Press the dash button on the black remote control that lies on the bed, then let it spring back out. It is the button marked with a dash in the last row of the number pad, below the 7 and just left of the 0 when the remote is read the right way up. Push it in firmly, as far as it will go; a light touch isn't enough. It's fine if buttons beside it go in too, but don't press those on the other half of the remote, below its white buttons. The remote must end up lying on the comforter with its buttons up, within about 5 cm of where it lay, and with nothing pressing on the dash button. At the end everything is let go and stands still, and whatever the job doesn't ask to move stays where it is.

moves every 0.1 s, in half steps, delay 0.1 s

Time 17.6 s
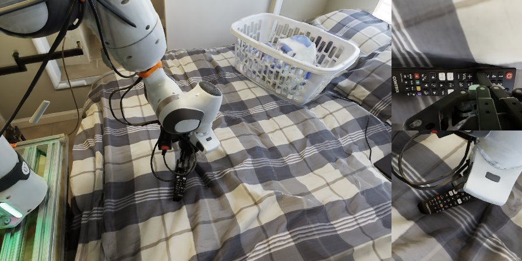C545 R492677373477597495503505600001e444520343

R500518500
R500520500
R502518501
R502518501
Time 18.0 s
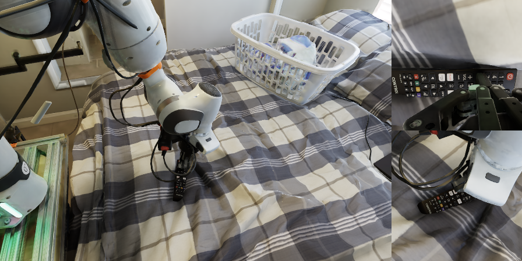C545 R492677373477597495503506600001e444520343

R502516501
R502516501
R502516501
R502516501
R502516501
R502516501
R502516501
R502516501
R502516501
R502516501
R502516501
R500506500
R500496500
R500478500
R500460500
R500420500
R496384499
R488358498503500503540
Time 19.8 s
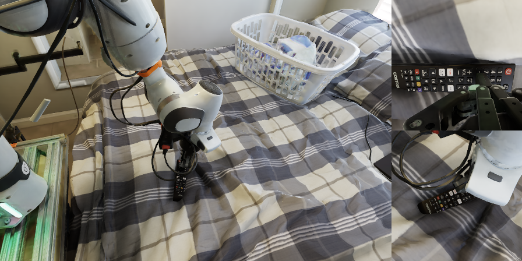C545 R494673374479598495503506600001e441517343

R480346498503500503540
R470368494503498505540
R465394493504496506540
R460432493504496506540
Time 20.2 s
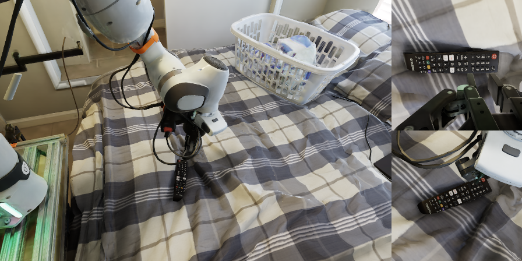C545 R497656374480598494505507600032e433510343

R462460494504496508540
R464476494504496508540
R468482496506496508537
R470482496506496508528
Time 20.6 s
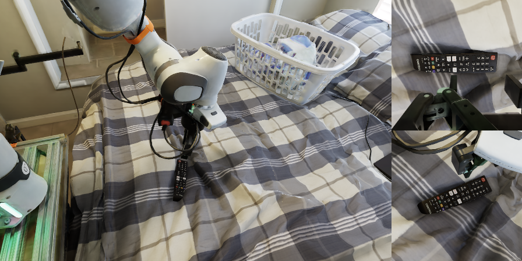C545 R495653374480598494504507600070e430507342

R472482497506496506518
R478482497504498506509
R484484497
R490488499
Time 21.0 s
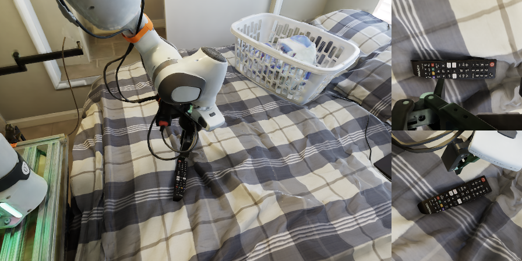C545 R492651373477597496503505600088e429506342

R496494501
hold
hold
R504504501
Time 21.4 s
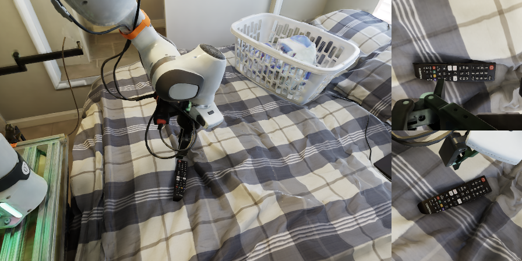C545 R491650373477597496503504600088e427505341

R504504501
R504504501
R504504501
R504504501
R504504501
R504504501
R504504501
R504504501
R504504501
R504504501
R506502500
R506502500
R504500499
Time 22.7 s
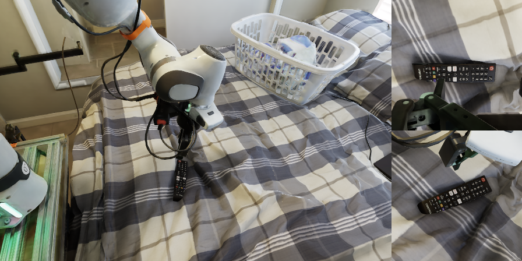C545 R492651374477597496503504600088e428505341

hold
hold
hold
hold
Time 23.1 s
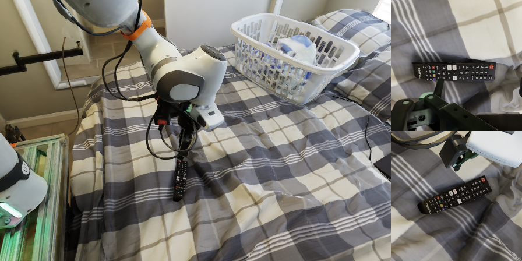C545 R492651373477597497503504600088e428505341

done
